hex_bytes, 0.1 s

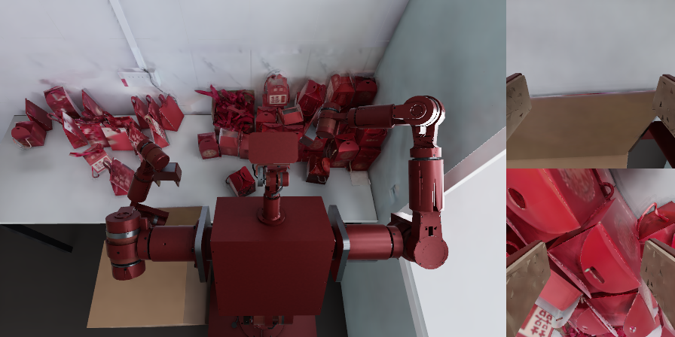R 222 1003 700, -9 95 31, -51 23 -83, 53. L -361 1118 532, 1 100 0, 100 -1 -2, 74. Camera 1245, 0 88 47, 100 0 0

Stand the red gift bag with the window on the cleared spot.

8026B2814803861A2F5A9800800800800800800005
